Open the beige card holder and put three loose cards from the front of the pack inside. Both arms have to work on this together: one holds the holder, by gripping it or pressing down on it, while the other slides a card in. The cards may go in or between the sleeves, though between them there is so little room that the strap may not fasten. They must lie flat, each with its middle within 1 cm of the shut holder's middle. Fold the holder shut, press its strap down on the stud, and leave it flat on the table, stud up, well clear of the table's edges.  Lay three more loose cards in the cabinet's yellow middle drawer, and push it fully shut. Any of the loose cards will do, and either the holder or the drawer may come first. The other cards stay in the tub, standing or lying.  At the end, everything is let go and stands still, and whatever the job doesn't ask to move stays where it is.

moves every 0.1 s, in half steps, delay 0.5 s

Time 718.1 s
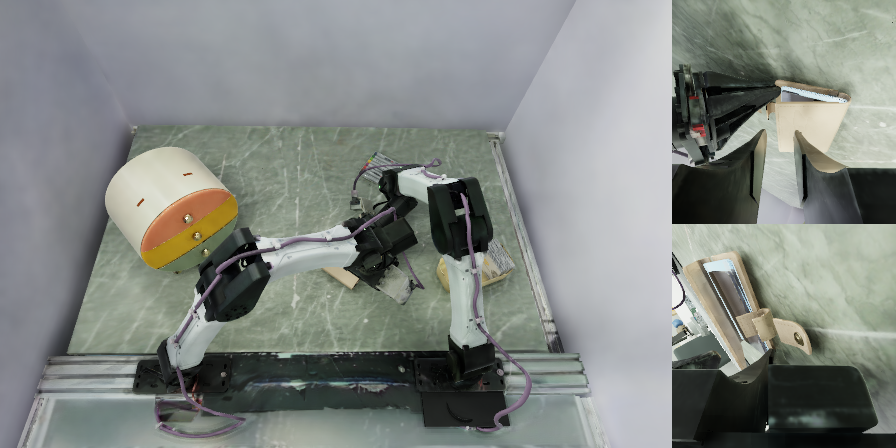C559 R524732362438567458556575536000 L523719357519594527444533424027

hold
hold
hold
L502504498
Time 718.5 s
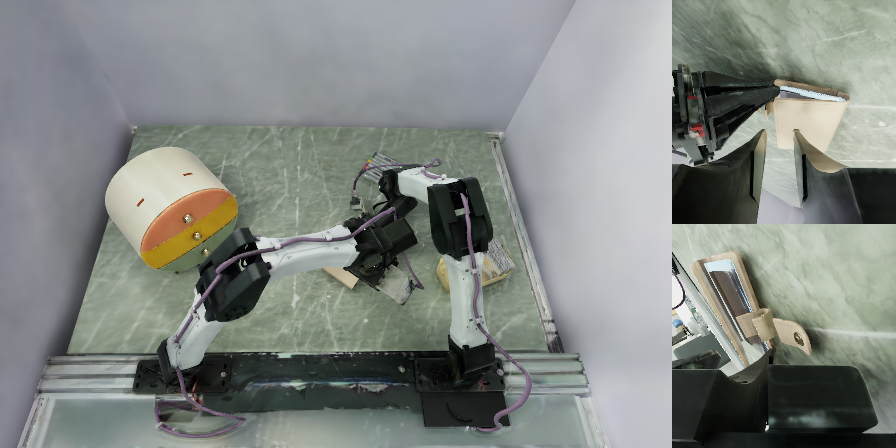C559 R524732362438567458556575536000 L522719357518595527444532424027

L502504498
R507490515 L502504498498500500493
R515480530500496500500 L502504498498500500493
R521464549498504502500 L502504498500500500495
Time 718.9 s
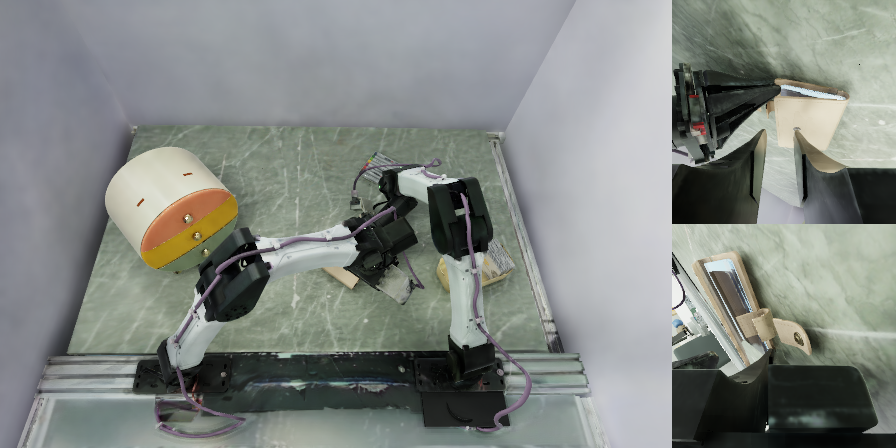C559 R524732362438567458556575536000 L522719357518595527444532424027

R524448562497512507500 L500504498
R518442564492520512500 L505518503512500491500
R506442558487522515500 L512530508523500483500
R495452532485516514500 L510528508523500483500
R482454522481514516500 L515512513526500480500
R480452521481514516500 L525494519529500475500
